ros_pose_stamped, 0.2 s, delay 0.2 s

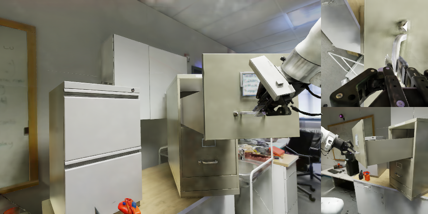R 274 -56 538, 71 -38 -60, 51 -31 80, 12. Camera 43 514 555, 81 -58 2, -58 -81 -3
pose: {position: {x: 0.2738, y: -0.0555, z: 0.5384}, orientation: {x: 0.773, y: 0.449, z: 0.237, w: 0.380}}
gripper: {position: 0.0122}

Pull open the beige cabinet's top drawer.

pose: {position: {x: 0.2442, y: -0.0356, z: 0.5363}, orientation: {x: 0.773, y: 0.441, z: 0.237, w: 0.389}}
gripper: {position: 0.0005}
